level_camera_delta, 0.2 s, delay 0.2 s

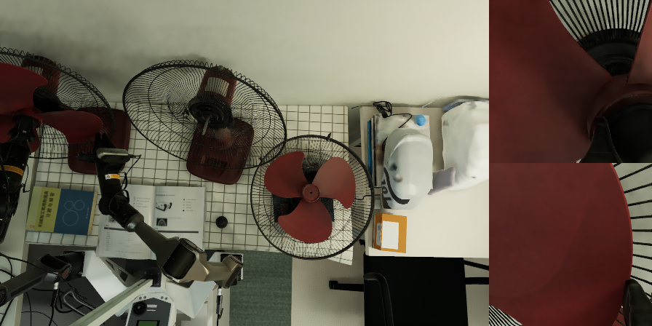R -440 908 218, -31 17 93, 67 74 9, 11. L -580 770 216, -11 36 93, 67 -66 34, 45. Camera 1213, 0 99 15, 100 0 0

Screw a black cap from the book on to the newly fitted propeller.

R501499501500499499502 L502500502491524565494
